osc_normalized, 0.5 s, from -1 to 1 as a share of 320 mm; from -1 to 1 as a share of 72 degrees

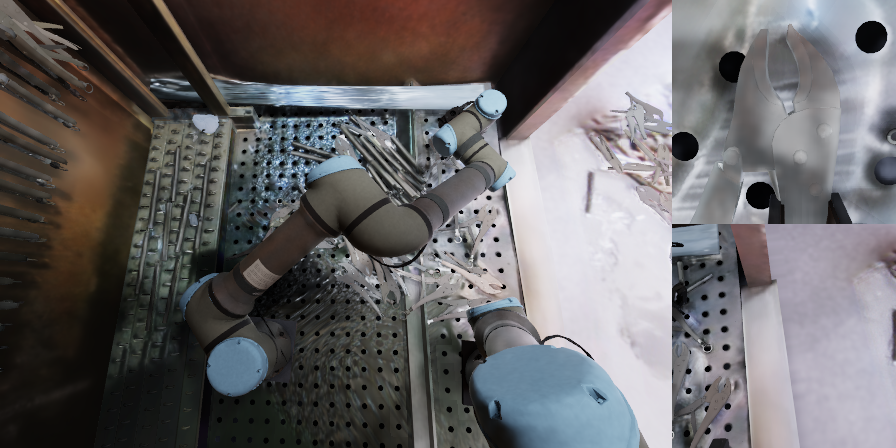R 375 -548 549, 48 -1 -88, 0 -100 1, 87. L 701 -232 36, 8 -1 -100, 65 -75 6, 25. Camera 171 93 985, 24 6 -97, 10 -99 -4

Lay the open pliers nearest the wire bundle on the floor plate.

[0.000, 0.000, 0.000, 0.000, 0.000, 0.000, -0.99, 0.000, 0.002, 0.046, 0.000, 0.000, 0.000, 0.99]
